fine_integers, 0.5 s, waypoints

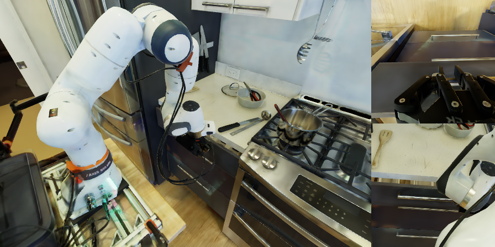R 480 -102 -92, 27 0 -96, 4 100 1, 28. Camera -77 -525 638, 56 55 -62, 69 -72 -1
48031,-10233,-9213,648,28688,128,2755

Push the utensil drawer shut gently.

51756,-10810,-8957,285,28029,-20,2813
